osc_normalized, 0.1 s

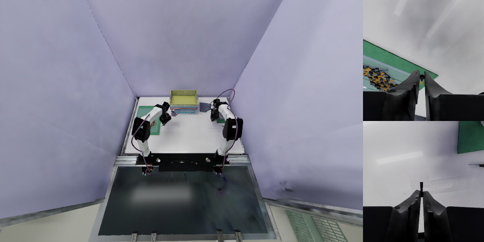R 367 -301 94, 21 -4 -98, -19 -98 0, 6. L 331 180 77, 8 -11 -99, -81 -58 0, 6. Camera -169 17 954, 52 -1 -85, -1 -100 1

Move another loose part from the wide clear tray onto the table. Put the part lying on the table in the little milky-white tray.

[0.046, -0.078, 0.000, -0.001, -0.002, 0.016, 0.99, -0.009, -0.082, -0.003, 0.001, -0.002, 0.021, 0.95]
